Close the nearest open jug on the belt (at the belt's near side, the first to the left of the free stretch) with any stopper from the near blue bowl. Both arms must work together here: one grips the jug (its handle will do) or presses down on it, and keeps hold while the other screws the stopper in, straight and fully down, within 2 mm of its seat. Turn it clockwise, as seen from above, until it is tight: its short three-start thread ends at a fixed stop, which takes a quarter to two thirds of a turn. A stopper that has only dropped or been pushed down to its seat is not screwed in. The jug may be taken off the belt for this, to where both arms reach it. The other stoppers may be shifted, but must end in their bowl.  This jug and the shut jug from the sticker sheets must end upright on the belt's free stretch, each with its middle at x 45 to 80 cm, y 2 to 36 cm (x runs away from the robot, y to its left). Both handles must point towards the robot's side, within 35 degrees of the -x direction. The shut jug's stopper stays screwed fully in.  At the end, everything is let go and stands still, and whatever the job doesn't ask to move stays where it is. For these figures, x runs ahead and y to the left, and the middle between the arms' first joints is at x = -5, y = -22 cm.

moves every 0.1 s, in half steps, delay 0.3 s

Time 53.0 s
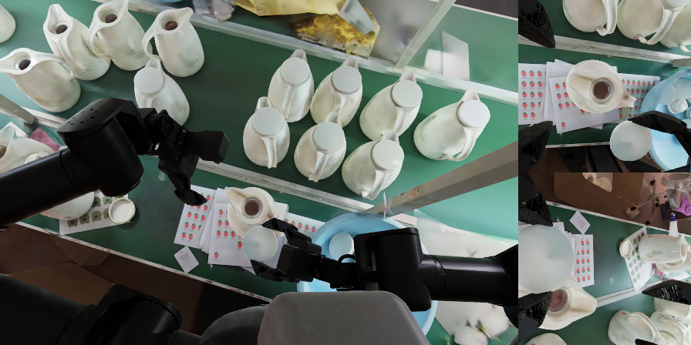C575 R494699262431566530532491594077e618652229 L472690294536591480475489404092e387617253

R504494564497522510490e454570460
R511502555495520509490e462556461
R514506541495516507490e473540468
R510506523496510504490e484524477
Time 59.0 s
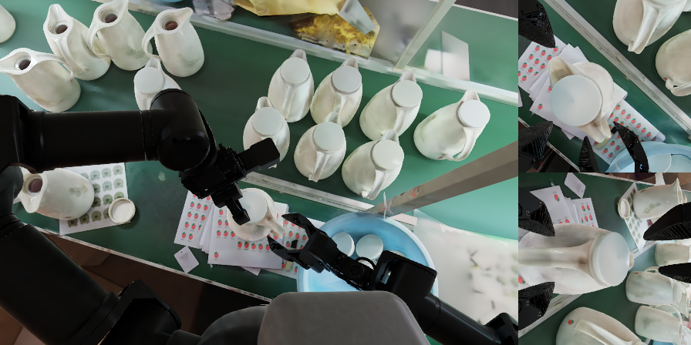C575 R508720271433557548558500581061e620670192 L485699286515599498542491410092e411597276

R505512493 L508508495499490506500
R504508498e507490507 L508508495499490506500
R502504500e507490509 L508508495501488506500
R504504502 L505508493501488506500
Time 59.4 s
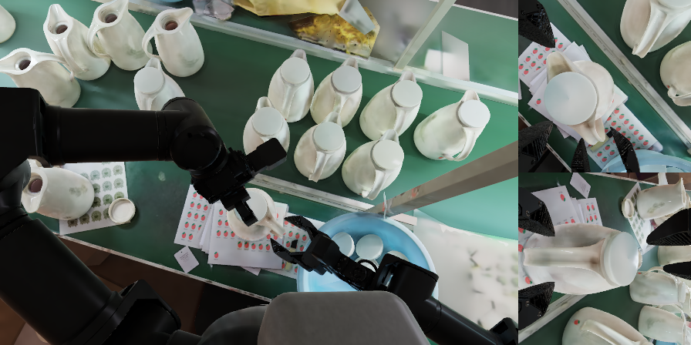C575 R510723270433557548558500581061e622669191 L487701285511599499551493414092e415595278

L505508493499490506500
L505508493498492504500
L504506498500494504500
L502506496500494504500
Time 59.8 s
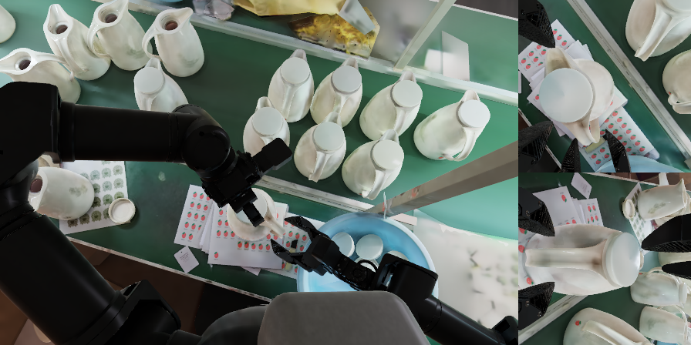C575 R510723270433557548558500581061e622668191 L489702285507600500558495419092e419594280

L503506494500494504500
L503506494498492504500
L503506494498492504500
L504506496500492504500
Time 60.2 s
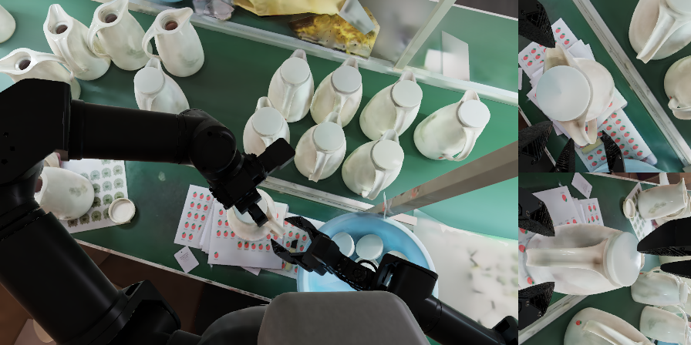C575 R510723270433557548558500581061e622668191 L490702284505600500562497422092e421593281

L506506495500494504500
L505506493498494504500
L504508496498492504500
L504508498500492504500
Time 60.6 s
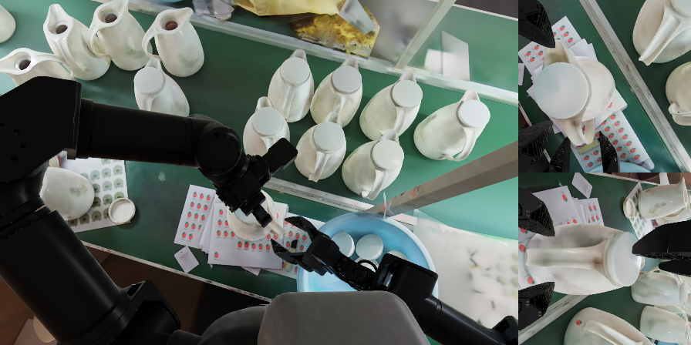C575 R511723270433557548558500581061e622668191 L491703284502600501566499425092e424592282

L502506496
L500502496
hold
hold
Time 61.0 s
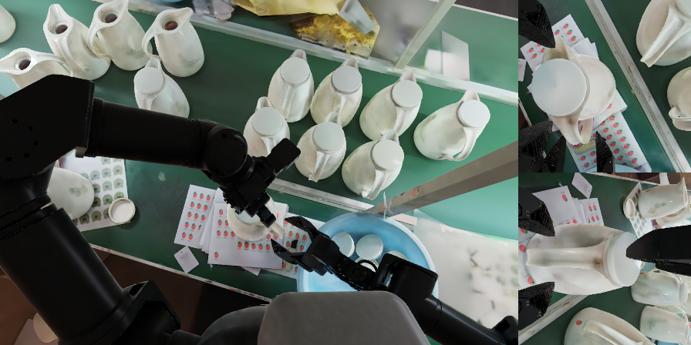C575 R511723270433557548558500581061e622668191 L492704283500600501570500429092e426592283

hold
R500500498500502500475 L500506498
R500500498500502500475 L500508496
R497498494498502502480 L500510496
R498496496498502502492 L500508496
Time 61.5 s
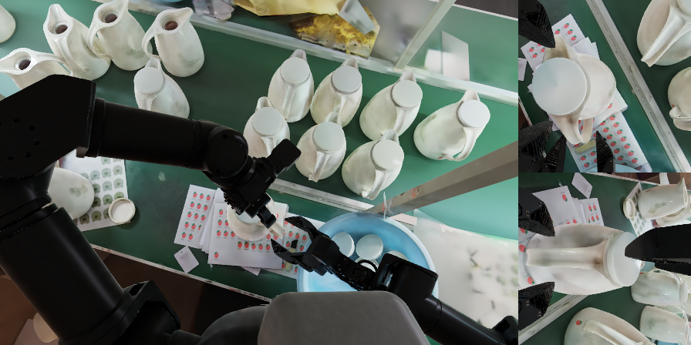C575 R511723270434557548558500581058e622668191 L492704283500600500570500429092e427592283

R498496498 L500508498498500500500
L500508498
R500498498502500500464 L500508500
R500498500502500500464 L500508500
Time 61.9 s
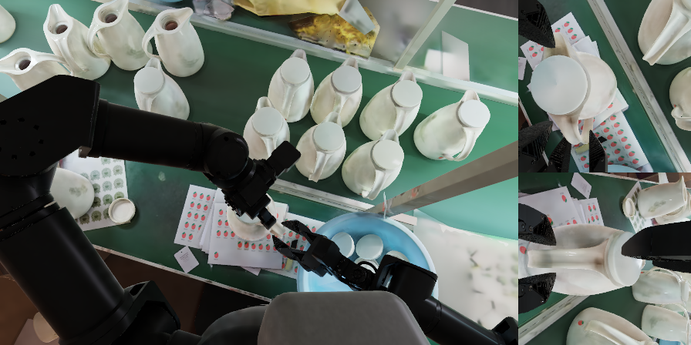C575 R511723269434557548559501580036e622668191 L492706282500600500570500429092e427592283

R500498498500500500473 L500510500
R498500500500500500478 L500510500
R498500500500500500478 L500510500
R500498500500500500478e505494508 L500508500
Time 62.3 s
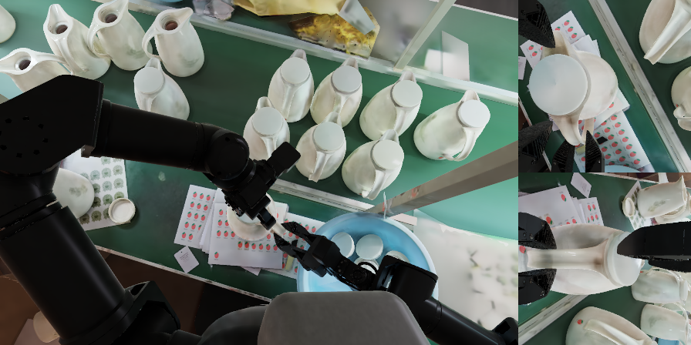C575 R511723269434557549559501580023e623668191 L492707282499600500570500429092e427593284

Re505494508 L500506500500500498466
L500502500500500498466
L500502500500500500471
L500502500500500500482
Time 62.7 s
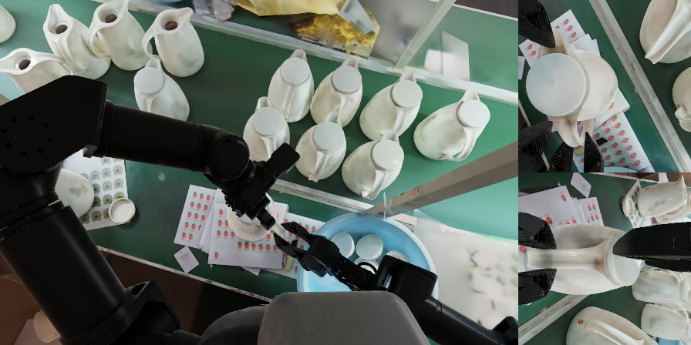C575 R511723269434557549560501580023e623667191 L492709282500600500570500429090e428594284

L500502500500500500482
L500500500500500500482
hold
L500500500500532500490
L500500500500564500490
L500500500500574502490
L500500500500574502490
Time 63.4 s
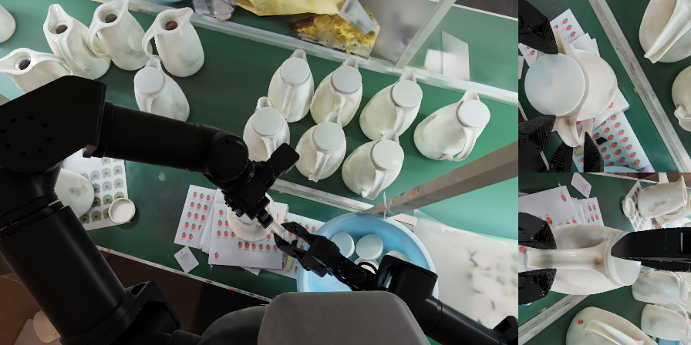C575 R511723269434557548559501580023e623667192 L492709282500600500567499426077e428594284

L502500498500576500490
L502500498500576500490
L502498498500564500490
L502494496500552500490
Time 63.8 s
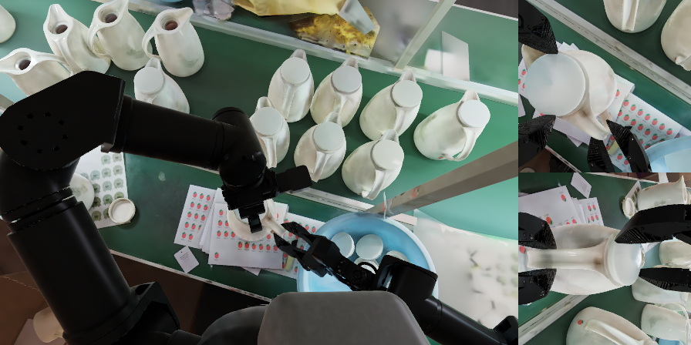C575 R511723269434557548559501580023e623667192 L492709282500600500520500402077e434594286

L500494496500548500490
L500496496500548500490
L500500496500546500490
L500504496500546500490
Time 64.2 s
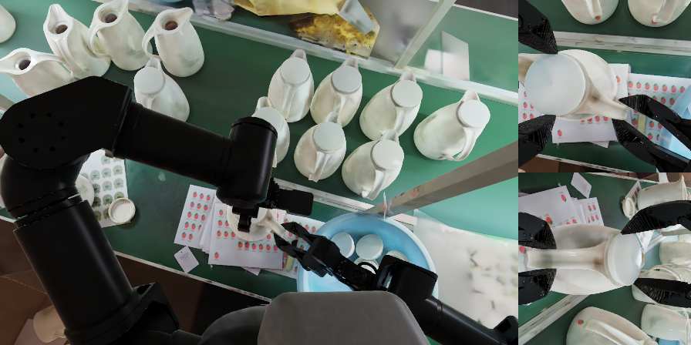C575 R511723269434557548559501580023e623667192 L492709282500600500476500403077e434596287

L500506496500548500490
L498508496500548500490
L495504494498546500490
L493500495498546502490
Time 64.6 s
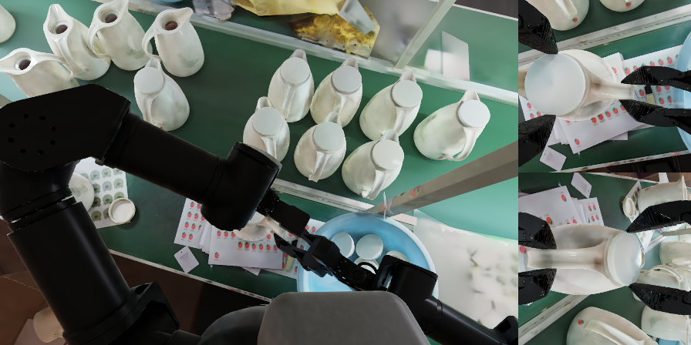C575 R511723269434558548560501580023e623667192 L492709283499600500444500417077e432594286

L500500500500500500490
R505504506 L500500500500500500490
R505504506 L502498500500510500490
R504502504
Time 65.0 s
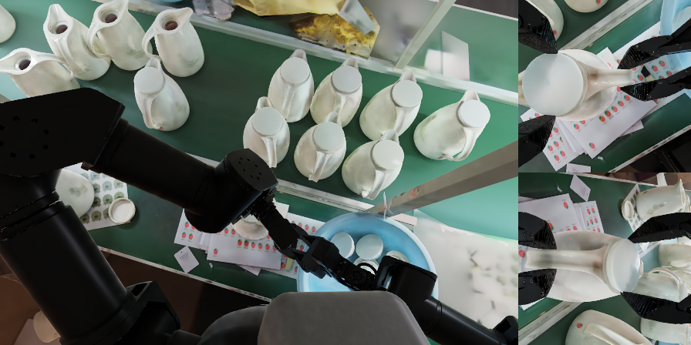C575 R510723268433557548559502581024e623667192 L493709283501600501423501436077e430590284

R504502504
R502502502 L498498496
R502502502 L498498496
R502502502
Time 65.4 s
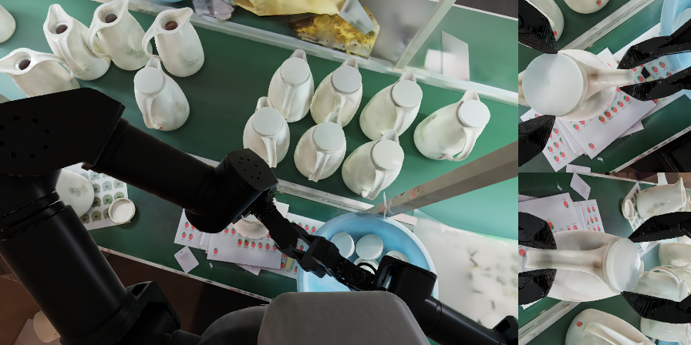C575 R510723269433557548559501581023e623667192 L494709284501600501422502437077e430590284

R502502502
R502502502
R502502502500502500540
R502502502500502500540
R511490493500500500540
R518478480498498500540 L502500504
R533454465498498500535 L505498508
R542438454500498502525 L505498506
R527458469500498502513 L504498504
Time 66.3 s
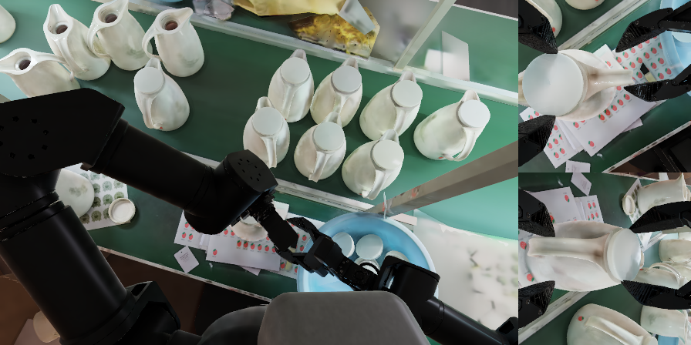C575 R513722269435557549560500580063e624665190 L493709282500600500422500437077e430590283

R504488482 L502500504
R493498491
R493498491
R493498491
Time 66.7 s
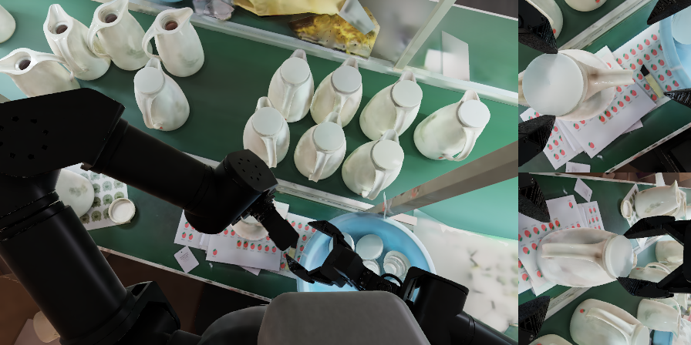C575 R520714264435557549560499580093e631655186 L493709283501600501422501437077e430590283

R493498491
R493500493
R495500494
R498500496
hold
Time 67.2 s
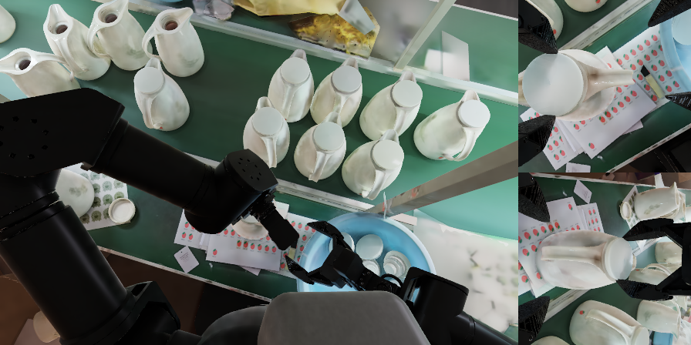C575 R519713264434557549560500580093e631655186 L493709283501600501422501437077e430590284

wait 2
L494478505500506500490
L491456507500510500490
L476452520500520500490
L466462527500532500490
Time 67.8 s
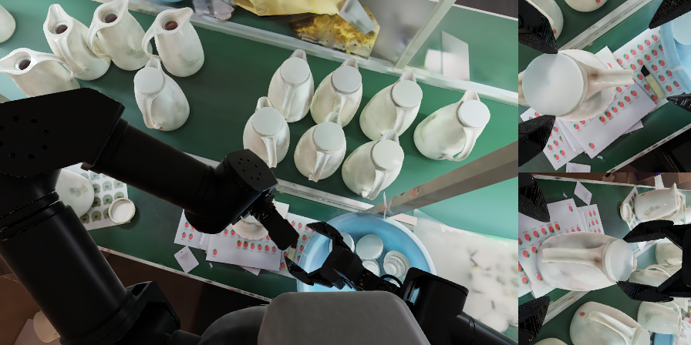C575 R519713263434557548559501580093e631655185 L493709283501600501421501438077e429590283

L455470530500532500490
L455472530500530500490
L459470532502530500490
L461470532502532500490
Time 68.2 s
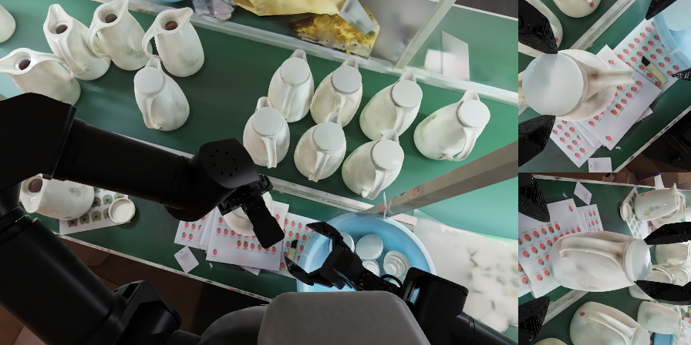C575 R519713263434557548559501580093e631655185 L489701286501600500411501455077e420585276

L461470530500532500490
L461470532500532500490
L461470534500532498490
L463470534502532498490
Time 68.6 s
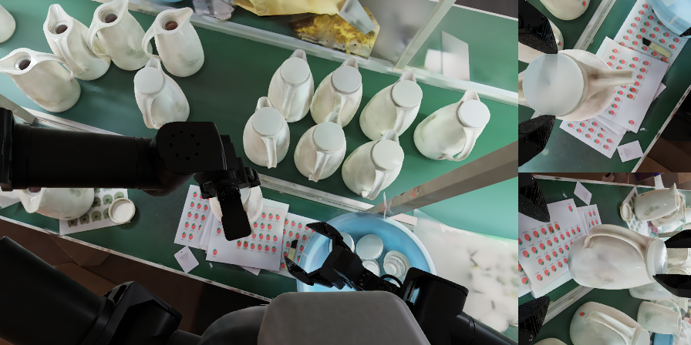C575 R519713263434557548559501580093e631655185 L481695291500600500402500479077e410585269

L463470534502532500490
L463468532500532500490
L463468532500532498490
L465466535502534498490
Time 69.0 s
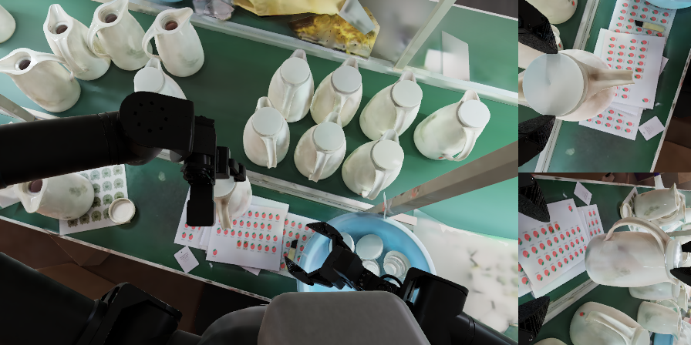C575 R519713263434557548559501580093e631655185 L473689297501600500400501504077e404587264

L471468531502528498490
L476474526502522498490
L489486515502512498490
L501494506
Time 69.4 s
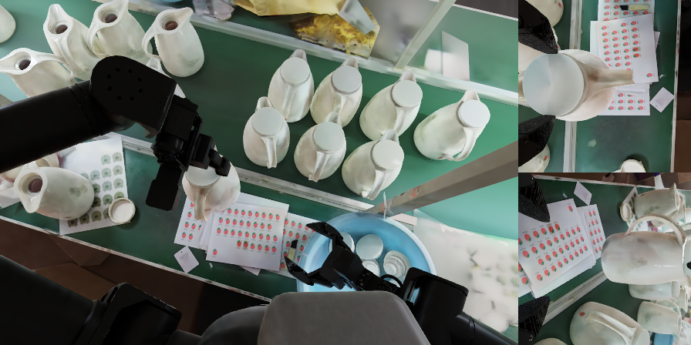C575 R519713263434557548559501580093e631655185 L465684302500600499404501529077e403588264

L506496499
L504496500
L504496500
L504498500
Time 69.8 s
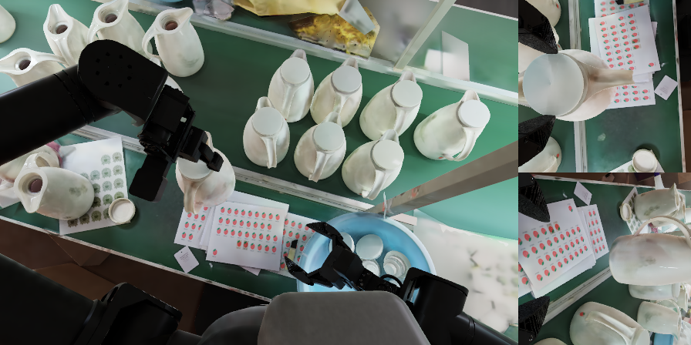C575 R519713263434557548559501580093e631655185 L462681305501600500407501536077e403588264

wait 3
L500500504e504498504
L499504514e509496507
L497512528e515494513
L494518543504498500490e520494516
L493522553506498499490e524492520
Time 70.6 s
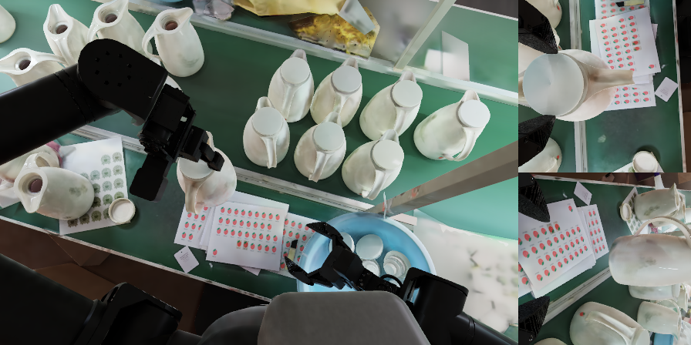C575 R519713263434557548559501580093e631655185 L463681305502600500407502536077e403588264

L490528561506500499490e533492525
L487532570506502501490e539494530
L483534576504502502490e546498536
L483534578504504502490e550502537
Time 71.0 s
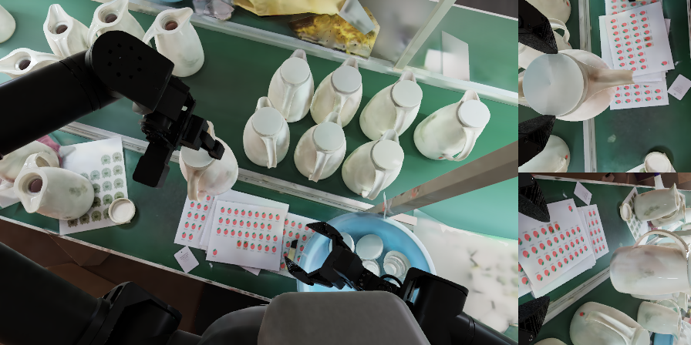C575 R519713263434557548559501580093e631655185 L462685314503600503407502536077e408587268

L483532580506506501490e552504539
L483532578504510504490e556508539
L485532576502512504490e560514541
L487532572502512504490e562518538
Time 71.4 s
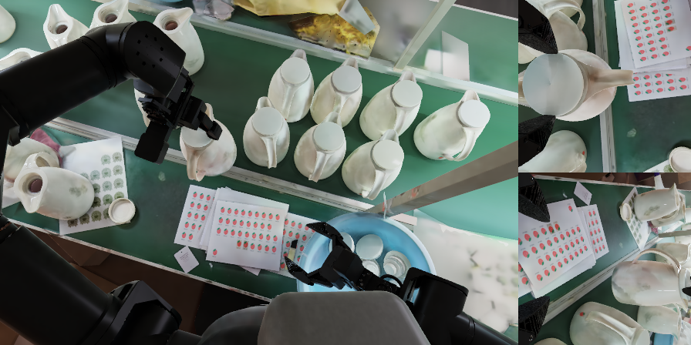C575 R519713263434557548559501580093e631655185 L460691329504600506408502539077e417587275

L492528565500514504490e562522536
L491526557499514506490e564526534
L497524551499514506490e561528530
L502520544496514504490e557530527
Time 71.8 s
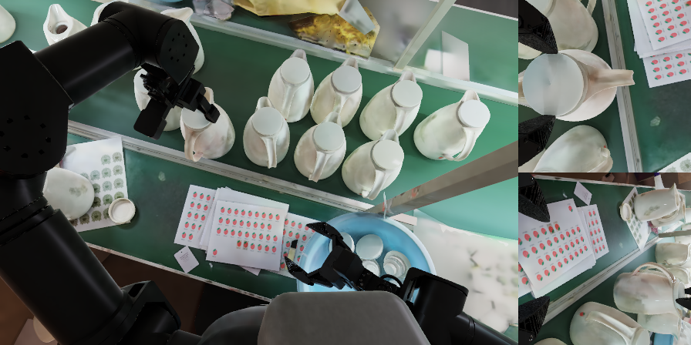C575 R519713263434557548559501580093e631655185 L458697344504600507412500547077e428590282

L501518536496514504490e554532523
L505516530496512504490e550530519
L506514524496510504490e546530516
L504512518497508506490e537528513
